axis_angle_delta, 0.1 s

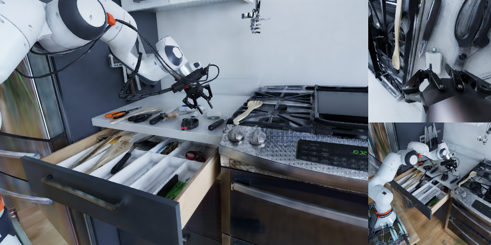R 807 93 36, 29 -40 -87, -49 71 -50, 48. Camera 39 -502 318, 68 65 -33, 68 -73 -6

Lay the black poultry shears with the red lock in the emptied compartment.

position: -1.8 0.4 3.5; rotation: 0.80 0.59 -0.02 5.9; gripper: 4.8
